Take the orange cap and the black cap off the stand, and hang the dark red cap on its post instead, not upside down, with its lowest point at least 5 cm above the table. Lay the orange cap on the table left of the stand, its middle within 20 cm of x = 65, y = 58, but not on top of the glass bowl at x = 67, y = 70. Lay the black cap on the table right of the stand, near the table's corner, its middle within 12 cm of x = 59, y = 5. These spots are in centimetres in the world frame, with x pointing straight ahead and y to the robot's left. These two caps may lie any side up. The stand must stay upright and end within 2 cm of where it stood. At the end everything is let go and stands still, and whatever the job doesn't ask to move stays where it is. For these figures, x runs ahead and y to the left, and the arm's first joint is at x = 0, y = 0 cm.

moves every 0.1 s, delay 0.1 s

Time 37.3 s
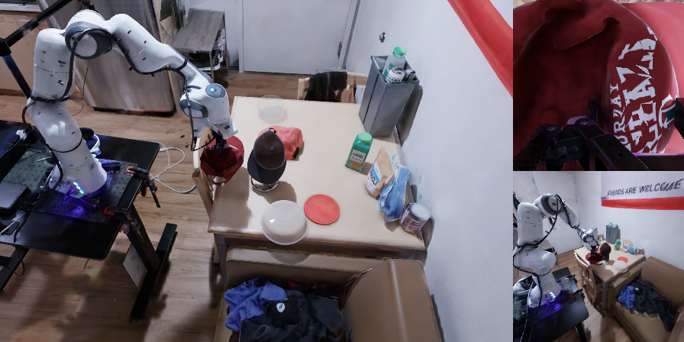C551 R464776499500599511516489598064e372639488

R497493533500510501490
R501499536501512501490
R503502528501510500490
R512514525501510500490
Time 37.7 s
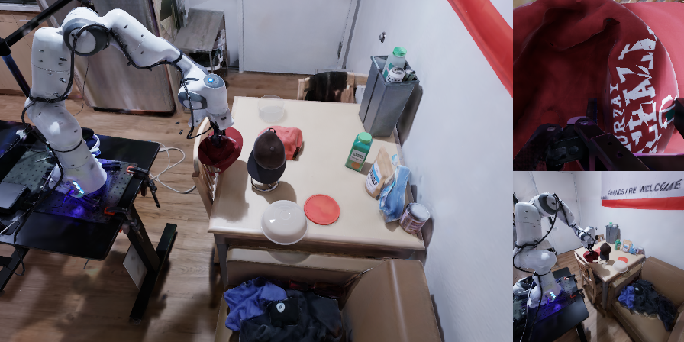C551 R462774510500599512528489595064e370638491

R519527523501512500490
R522531519501511500490
R526540519501511499490
R530546518502512499490
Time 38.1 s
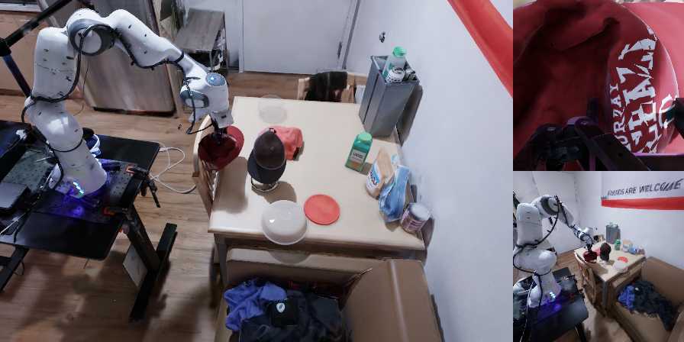C551 R463779515499599511537490592064e372642495

R532545517502512498490
R534548517502512498490
R535550518502513498490
R534548518502512498490
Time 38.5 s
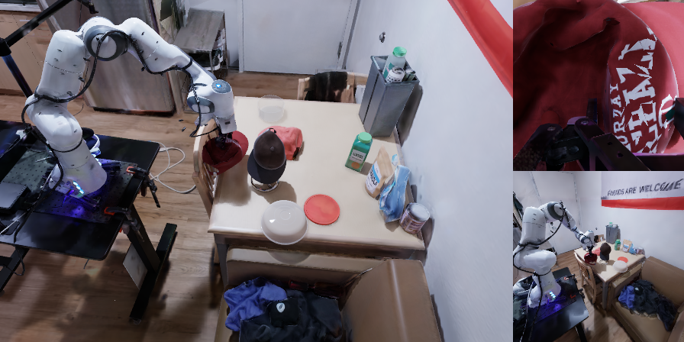C551 R468789517499599511546491588063e377650499

R532546517502511498490
R530541516503510497490
R527536515503509497490
R524531513503508497490
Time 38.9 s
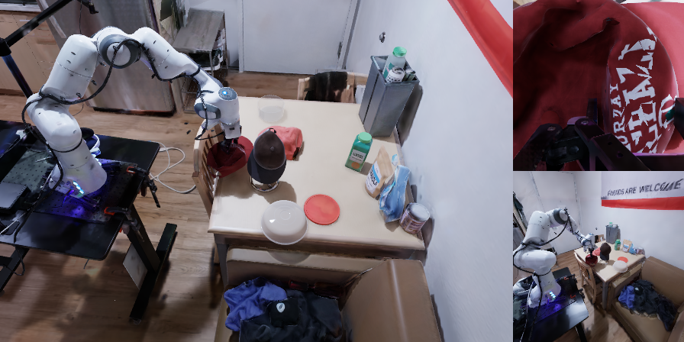C551 R473799520499599510554492584063e383659503

R522527512503507497490
R519521510503505497490
R516520509504504497490
R513519508504503497490
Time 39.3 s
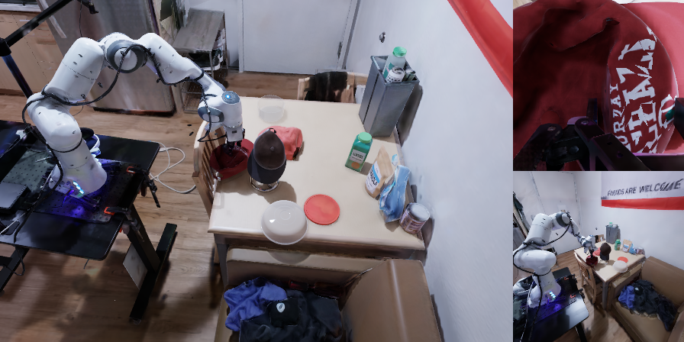C551 R476804522500599510558492581063e386664505

R512519507504503498490
R511519507503502498490
R511519507503502497490
R510517507503502497490
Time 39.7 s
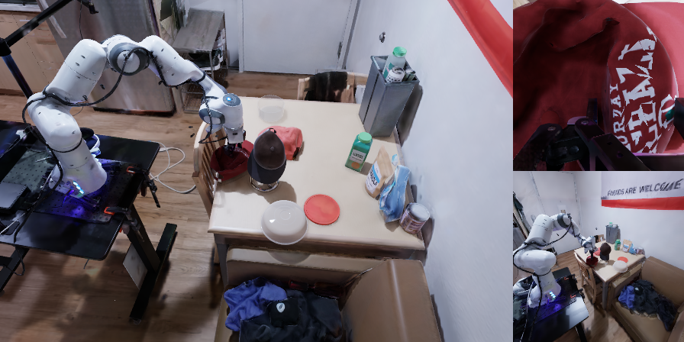C551 R476807522500599510558492581063e387666505

R510515507503502497490
R510512507503502497490
R510510507504502497490
R510510507504502497490
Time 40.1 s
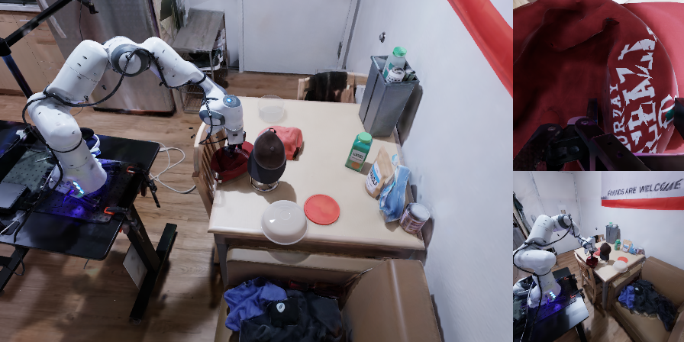C551 R476809522500599510558492581063e388668505

R509510506503502498490
R508509504502501498490
R506507502
R503504502
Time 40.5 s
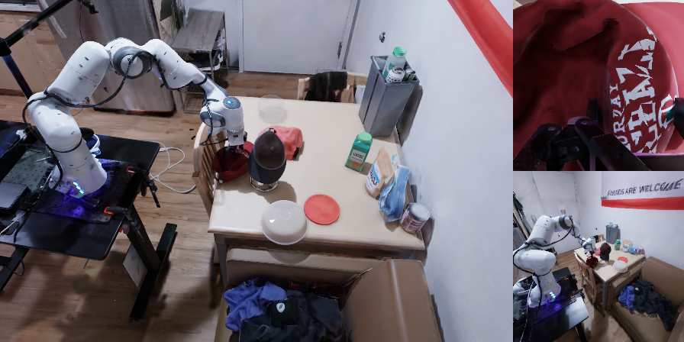C551 R479811523502599512560489579063e389669505

hold
hold
hold
R501500501501499500525
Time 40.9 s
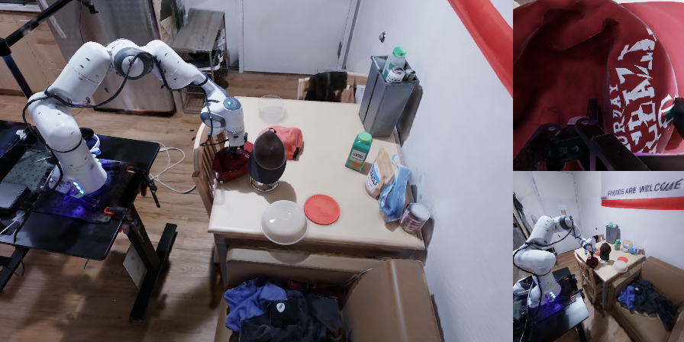C551 R479811523502599513560489579063e389670505

R501500501500499500525
R501500501500499500525
R500500500500500500518
R498500498500500500509
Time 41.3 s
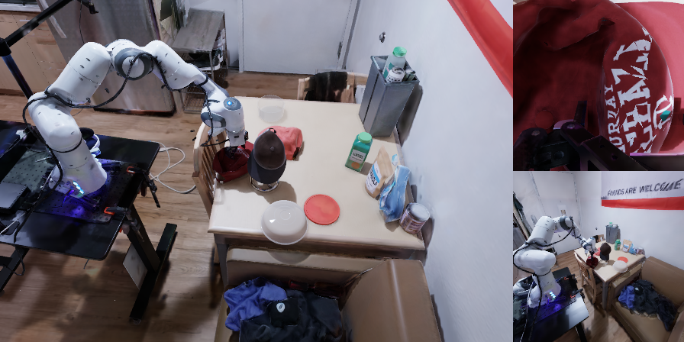C551 R479811524503599513559488580083e390670505

R497499497
R497498497
R497498498
R497498499
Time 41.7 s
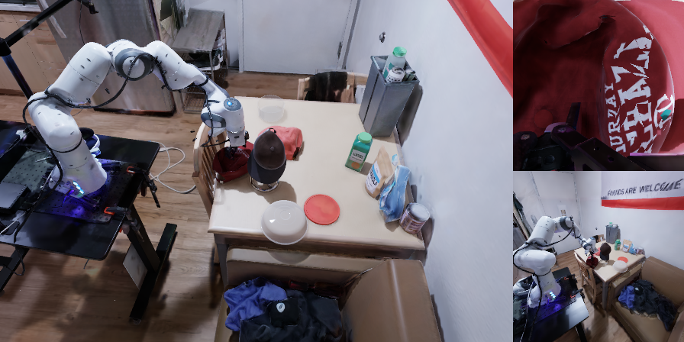C551 R480812524503599513559487580088e390671505

R497498499
R496498499
R496498499
R497498499
R497498500
R498497500
R499497501
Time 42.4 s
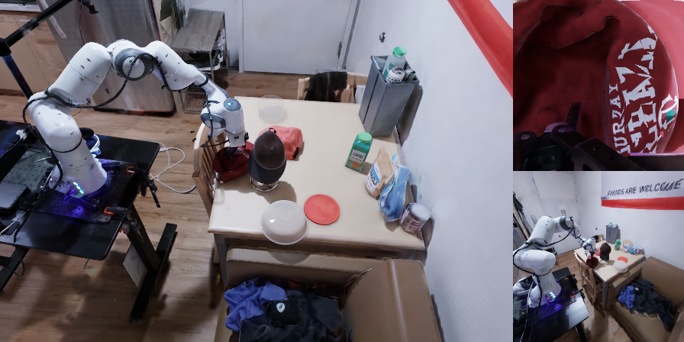C551 R479812523503599513559488580088e390671505

R499497501
hold
hold
hold
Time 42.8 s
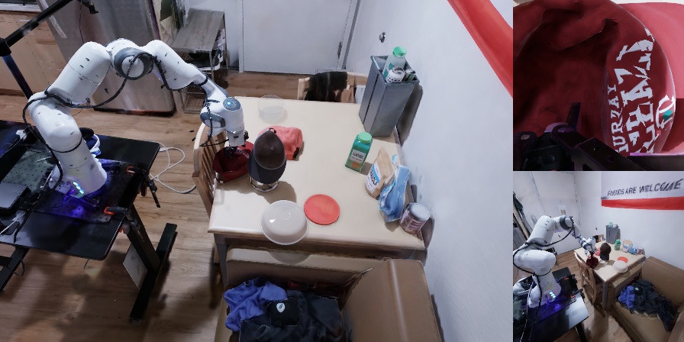C551 R479811524503599514559487579088e390670504

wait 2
R501478497
R500454495
R503433491497502500500
R504420487495504501500
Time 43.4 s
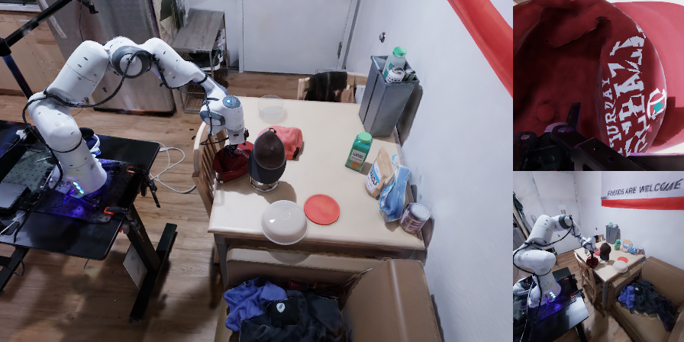C551 R481803523505599514559486580088e387665503

R504417484493507502500
R504420482492509502500
R505423480490510501500
R506426479489511501500
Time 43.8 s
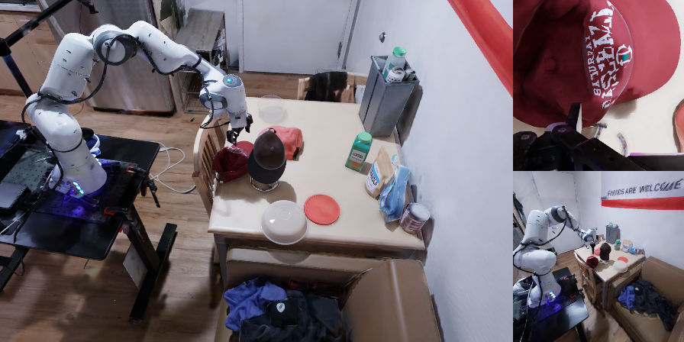C551 R485781520508599509562488577088e380654501

R507427480489512501500
R509427480489512501500
R513426480489512501500
R517426480489512500500
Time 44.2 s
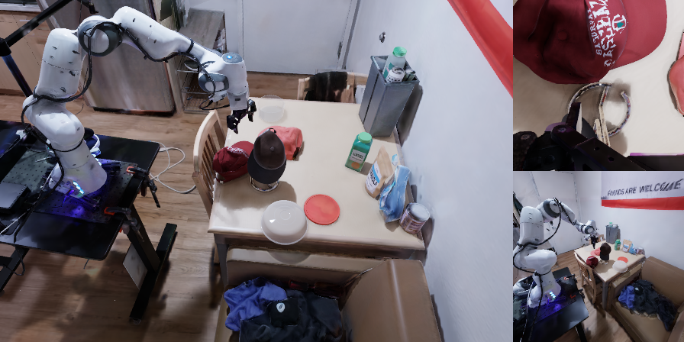C551 R488757515510600500570493571088e373646499

R524435475489511500500
R530444471488511500500
R535462467489510500500
R540476464489509500500
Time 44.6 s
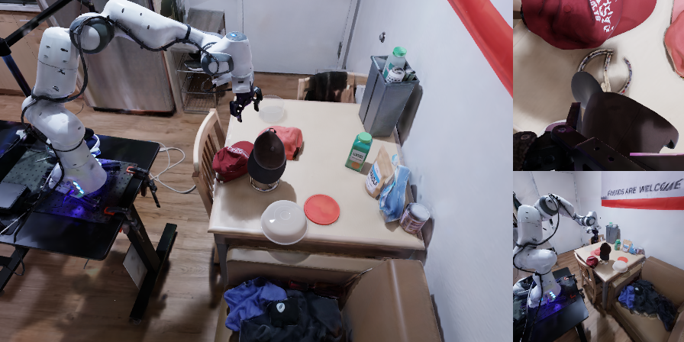C551 R495738509511599494575496566088e373643497

R541488464490508500500
R533497473490506501500
R530500478491505501500
R527501483492505501500
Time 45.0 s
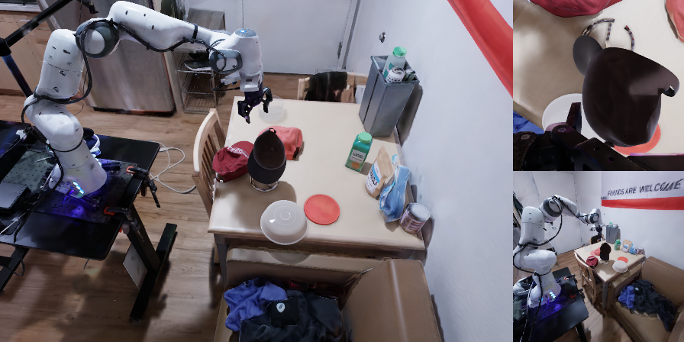C551 R503735500512599490578497563088e377646495

R525500485493504501500
R523500486494504501500
R520500488494504501500
R517500491495504502500
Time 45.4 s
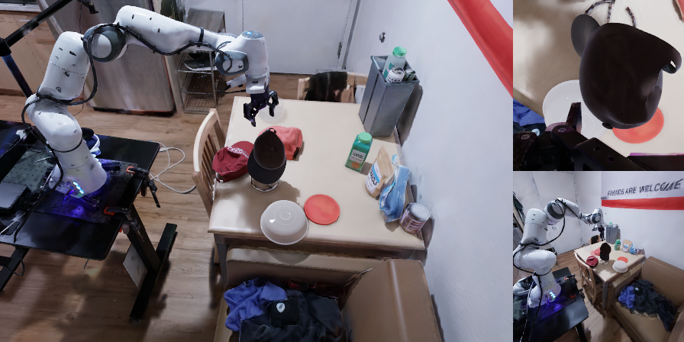C551 R509735495512598486579499561088e382651495

R515500493495504502500
R514500494496504502500
R514500494496504501500
R513500494496504501500
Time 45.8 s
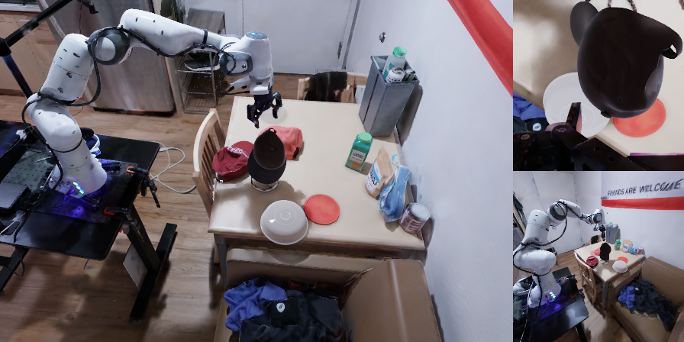C551 R512735493512598485580500561088e384653495

R511501496497503501500
R508501498497503502500
R506501500497503502500
R505500501497503502500
